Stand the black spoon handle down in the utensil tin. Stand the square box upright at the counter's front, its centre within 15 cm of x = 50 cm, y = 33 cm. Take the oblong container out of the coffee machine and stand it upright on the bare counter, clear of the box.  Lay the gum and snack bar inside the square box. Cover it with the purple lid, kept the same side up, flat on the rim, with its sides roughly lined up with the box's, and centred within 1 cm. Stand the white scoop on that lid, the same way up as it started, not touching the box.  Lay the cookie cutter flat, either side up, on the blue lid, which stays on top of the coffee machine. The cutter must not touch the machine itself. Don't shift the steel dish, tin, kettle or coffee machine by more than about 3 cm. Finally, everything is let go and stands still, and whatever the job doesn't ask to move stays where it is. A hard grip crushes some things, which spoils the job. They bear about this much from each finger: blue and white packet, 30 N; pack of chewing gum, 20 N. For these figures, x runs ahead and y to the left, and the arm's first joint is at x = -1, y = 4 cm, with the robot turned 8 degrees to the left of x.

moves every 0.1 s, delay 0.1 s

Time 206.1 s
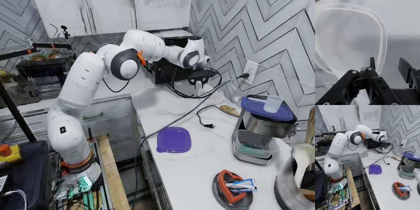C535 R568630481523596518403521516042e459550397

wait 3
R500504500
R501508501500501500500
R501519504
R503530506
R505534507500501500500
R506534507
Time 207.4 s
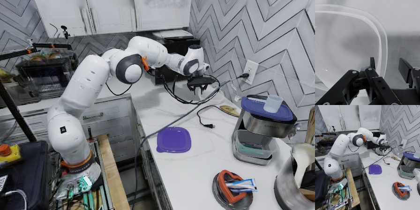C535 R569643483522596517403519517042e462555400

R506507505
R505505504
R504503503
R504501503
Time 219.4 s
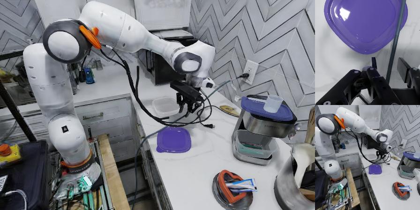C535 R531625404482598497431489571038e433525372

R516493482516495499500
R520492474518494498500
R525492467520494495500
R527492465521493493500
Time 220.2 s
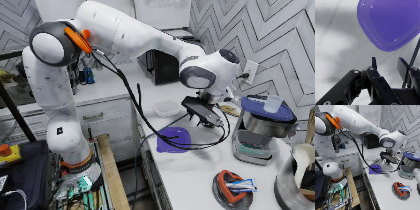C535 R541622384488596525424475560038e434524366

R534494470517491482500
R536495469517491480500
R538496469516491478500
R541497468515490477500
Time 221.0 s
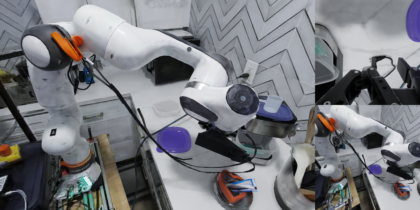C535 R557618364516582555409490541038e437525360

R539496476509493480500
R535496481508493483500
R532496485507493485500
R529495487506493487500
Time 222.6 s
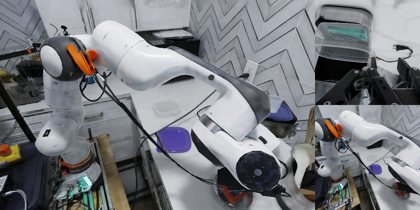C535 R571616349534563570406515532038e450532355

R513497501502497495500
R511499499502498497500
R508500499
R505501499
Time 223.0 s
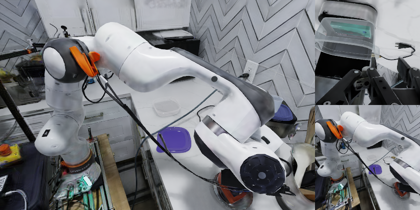C535 R574616350535561572406517531038e452533354

hold
hold
R498498501
R498498501
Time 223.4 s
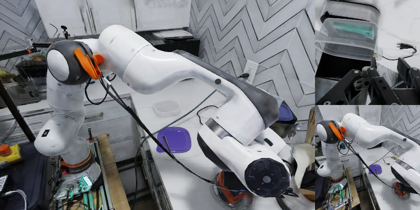C535 R575616349534560572406518530038e453534354

R498498501
R497498501
R497498501
R497498501
R497498501
R497499501
R497499501
R497500501
R497501501
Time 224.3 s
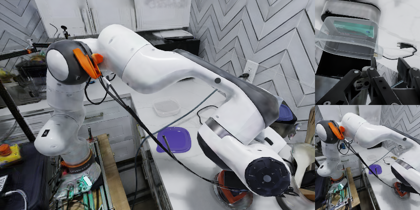C535 R575615349535560572406518530038e453534354

R498501501
R498501500
R501504504501499500500
R504506508502499499500
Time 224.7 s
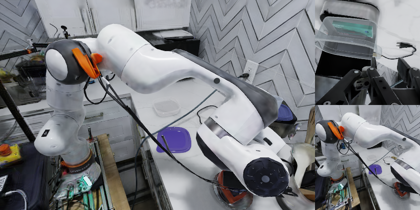C535 R574616350534560572406517530038e453534354

R509513517505497498500
R514519525507495497500
R517524527506495497500
R519528525504496497500
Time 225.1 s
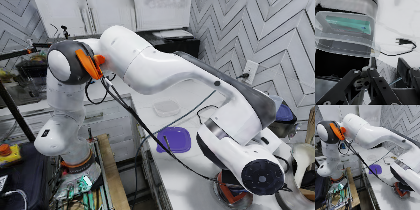C535 R575617355533556576406516529038e454535354

R518523518502497497500
R518517511501498497500
R518512507
R518511505
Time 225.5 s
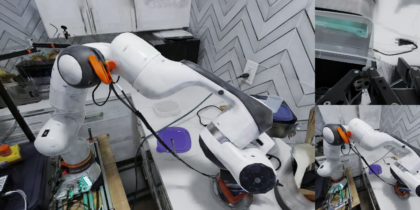C535 R577623362531553579405515527038e457537355

R516509503498500497500
R515508500498500497500
R515507498498500497500
R514507497498500497500
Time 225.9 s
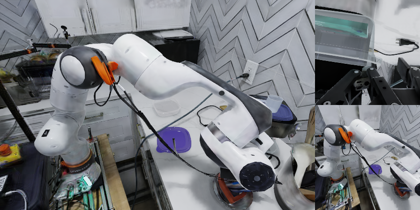C535 R577624364531553579405515527038e458538356

R514507496498500497500
R514507496498500497500
R512507497
R509505498
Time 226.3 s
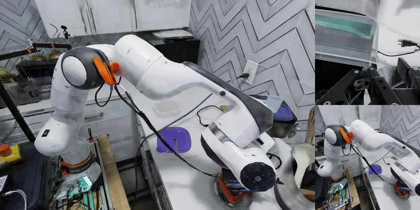C535 R579625364532553579405517527038e459539356

R505503499499500500462
R502500499500500500462
R500498499500501500465
R499498500500501500475
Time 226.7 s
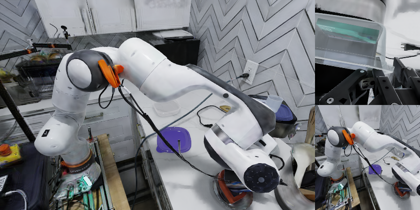C535 R581626364532553578405518526020e461540356

R498498500500501501485
R496499500500500501491
R496499500501500501491
R496500500501500501491
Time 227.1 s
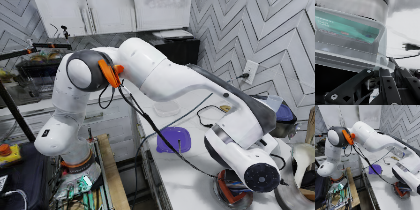C535 R582626363533553578405519527009e461540356

R496500501
R496500501
R496500501
R496500501
R495498498
R494496495
R492492489
R490488485
R490487485
R490487486
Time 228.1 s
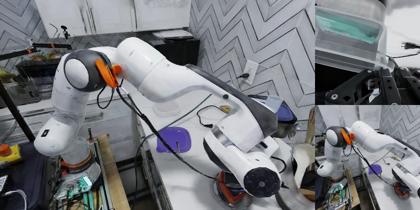C535 R581625360533553578406518528008e460540355

R493489492
R495492496
R496495499
R496496500
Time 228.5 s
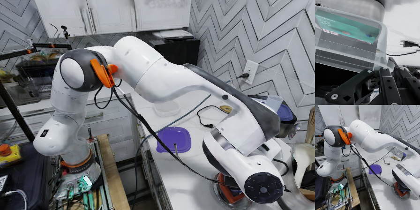C535 R579623358533552579406518528008e459539353

R496496500
R496496500
R497496500
R499497500
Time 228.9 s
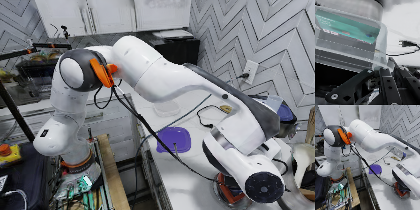C535 R579622358532552579405518527008e459539354

hold
hold
hold
hold
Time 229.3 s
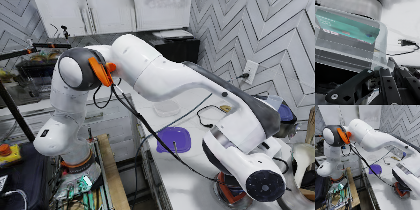C535 R578621358532553579405518527008e458538354

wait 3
R495499498
R490497497
R477492495
R466487495
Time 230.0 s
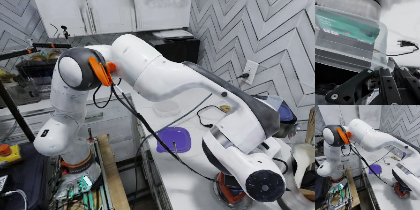C535 R577622357532554578405517527008e458538354

R456484496
R450483498
R446485502500499498492
R444488504499498497492
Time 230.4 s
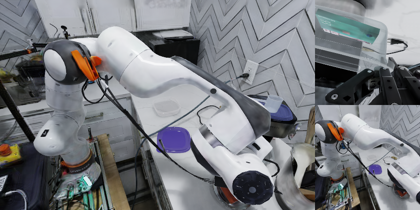C535 R567619354531554578405515527008e451533353

R446494511497495497492
R448499517495492497492
R455507525491487497492
R461513530489484497492
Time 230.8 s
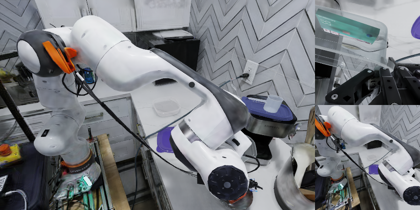C535 R551617357526556579403514521008e440527354

R467516534487482497492
R471517536486482497492
R474514538486483497492
R474509538486485496492
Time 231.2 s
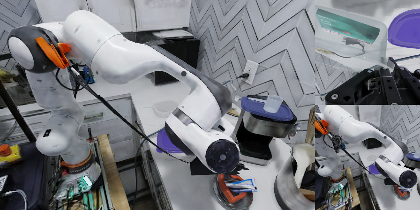C535 R540622366511565575401514502008e434524356

R474502538487488496492
R473495538487491496492
R473488537488495497492
R474483537488498496492
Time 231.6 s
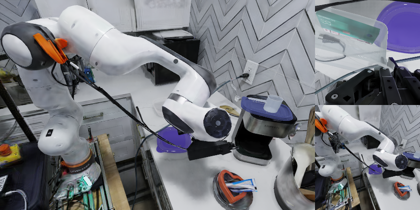C535 R533624378501574567402513486008e427522358

R474481536488500496492
R473481536488500495492
R472482536489499495492
R472484536489498495492
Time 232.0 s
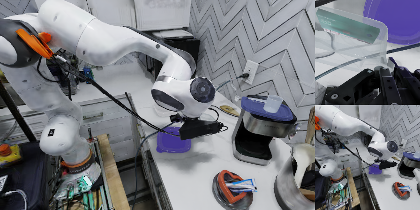C535 R525620389499582558403513481008e415520358

R472486536489496495492
R473488535488495495492
R473490535488493494492
R473492535488492494492
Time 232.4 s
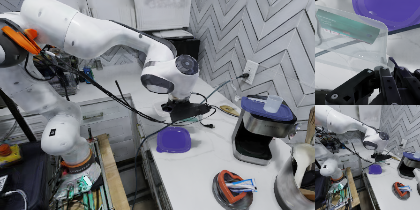C535 R516616400498587549404512474008e405519357

R473493535489491494492
R474494535489490494492
R475497536487489493492
R476500536485490492492
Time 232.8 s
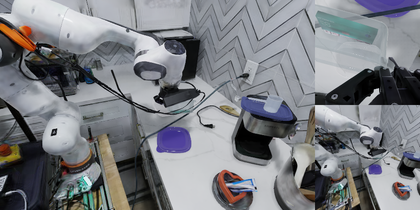C535 R507614411496592538408511462008e398520358

R480505536481492491492
R484509535478494490492
R490513532476496490492
R494516530475498489492
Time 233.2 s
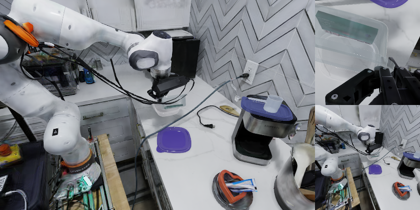C535 R499615421499598518413508451008e395520360

R499517529475499490492
R503518530475500490492
R506517530476500491492
R506517528476501492492
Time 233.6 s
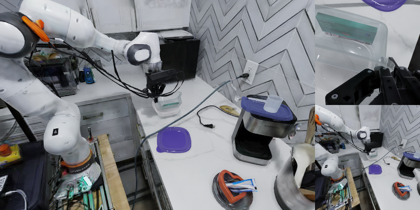C535 R495620427510599490414503448008e397520365

R506517526475501493492
R506516526475501493492
R506515526477501494492
R506514526479501495492
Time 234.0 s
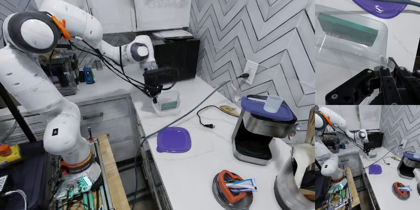C535 R494625431519591463415497448008e406520372

R506512524482501496492
R504511523484501496492
R503509522486501497492
R501508521487501497492
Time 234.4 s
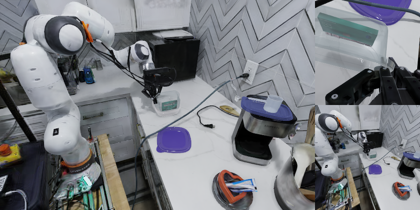C535 R495628433525580445414492449008e419523379

R501506520488501497492
R500506519488501497492
R500505519488501498492
R499506519489501498492
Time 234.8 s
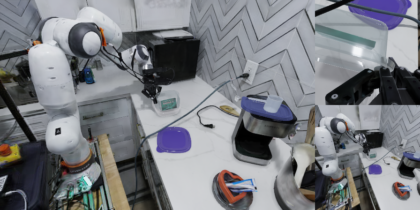C535 R495629435528570435414489451008e428526385

R499506518490501498492
R500506517492501499492
R500505515495501500492
R500504512
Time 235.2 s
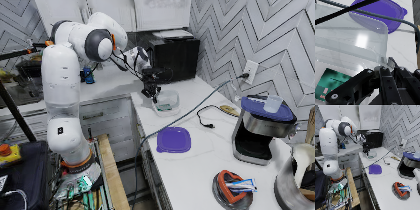C535 R494629437530562427413486452008e434530390

R500503510
R500502509
R500502508
R499502508
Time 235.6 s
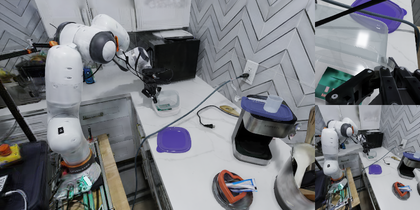C535 R495630438530561426413486453008e436532392

R499503505
R499502503
hold
hold
